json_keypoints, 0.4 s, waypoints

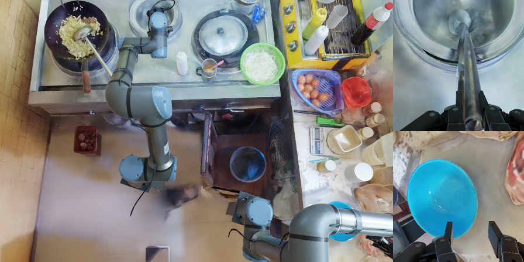R 34 -789 990, 16 32 -93, -42 -83 -36, 44. L 730 435 918, 34 21 -92, 55 -84 1, 19. Camera -72 -35 2303, 24 8 -97, 31 -95 0
{"right": {"points": [14.6, -827.8, 1101.8, 47.2, -762.7, 1001.2, 20.4, -815.7, 978.4]}, "left": {"points": [689.3, 410.2, 1027.8, 740.4, 419.0, 917.8, 719.2, 451.2, 917.3]}}

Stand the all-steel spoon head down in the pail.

{"right": {"points": [14.8, -827.7, 1101.8, 47.3, -762.6, 1001.2, 20.4, -815.8, 978.3]}, "left": {"points": [684.8, 345.7, 1169.8, 730.4, 344.5, 1058.4, 718.7, 360.4, 1055.2]}}
